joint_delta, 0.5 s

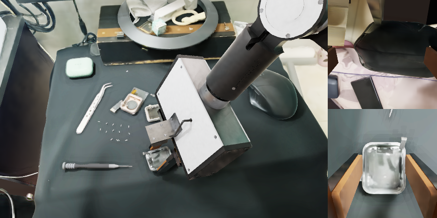R joints 151 -109 -111 -33 34 88 -72, 526 46 25, -8 42 -90, 98 18 0, 35. L joints 53 103 66 100 -157 112 26, 481 485 80, 29 2 -96, 5 -100 -1, 74. Camera 382 61 433, 49 -8 -87, -15 -99 0

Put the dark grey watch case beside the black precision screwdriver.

R494501497499498491497515
